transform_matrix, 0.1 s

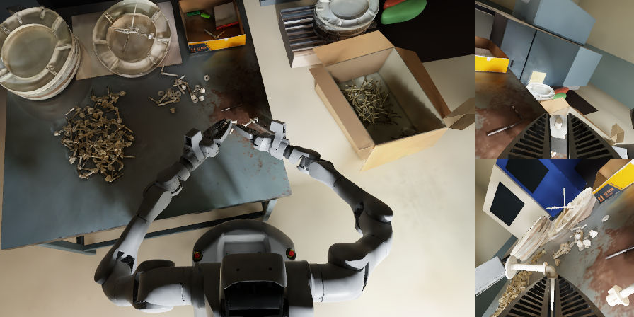R 611 33 119, 53 83 -18, 49 -47 -73, 5. L 597 69 180, 77 -59 -23, -49 -79 38, 21. Camera 4 30 1389, 34 0 -94, -2 -100 0
right matrix: 0.690 0.493 0.530 0.611 -0.301 -0.471 0.829 0.033 0.659 -0.731 -0.177 0.119; gripper: 0.005
left matrix: 0.404 -0.490 0.773 0.597 0.179 -0.786 -0.592 0.069 0.897 0.377 -0.230 0.180; gripper: 0.021

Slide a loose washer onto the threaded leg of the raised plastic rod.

right matrix: 0.689 0.493 0.531 0.612 -0.302 -0.470 0.829 0.033 0.659 -0.732 -0.175 0.119; gripper: 0.000
left matrix: 0.400 -0.491 0.774 0.603 0.182 -0.785 -0.592 0.062 0.899 0.377 -0.225 0.174; gripper: 0.017
